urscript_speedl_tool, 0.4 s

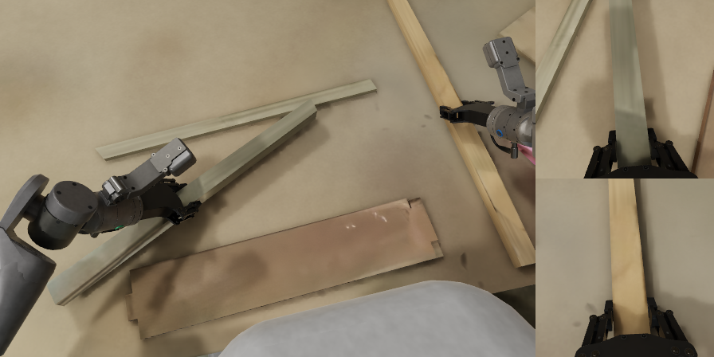R 388 754 459, -17 76 63, 97 1 26, 40. L -144 723 252, 48 79 38, 62 0 -78, 35. Camera 777, 0 93 37, 100 0 0

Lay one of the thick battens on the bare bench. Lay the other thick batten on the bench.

speedl(in_tool([0.000, 0.000, 0.000, 0.00, 0.00, 0.00]), a=5) # right
rq_move(255) # right
speedl(in_tool([0.089, 0.087, 0.078, -0.32, 0.00, 0.42]), a=5) # left
rq_move(255) # left
